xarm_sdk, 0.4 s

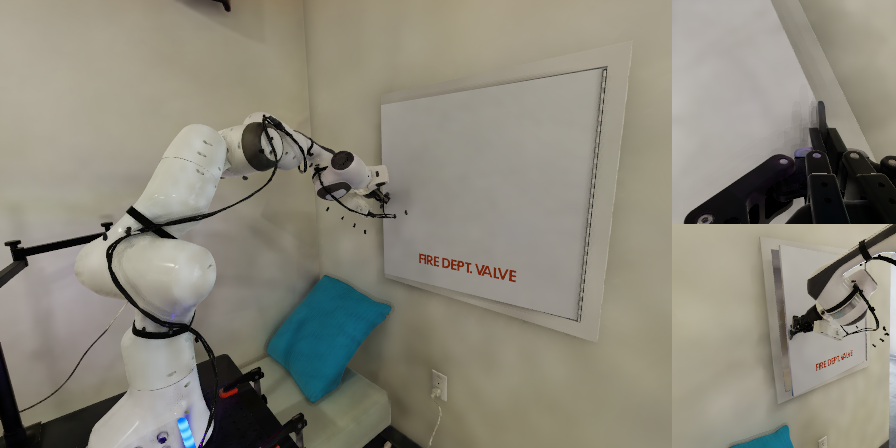R 851 288 341, 81 32 -49, -12 91 39, 8. Camera -68 -633 526, 59 78 -20, 79 -61 -5
arm.set_servo_cartesian([850.6, 287.5, 341.1, 141.3, 51.2, 155.8])
arm.set_gripper_position(78)

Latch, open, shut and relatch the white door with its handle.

arm.set_servo_cartesian([891.7, 294.2, 340.4, 135.6, 55.0, 146.9])
arm.set_gripper_position(0)
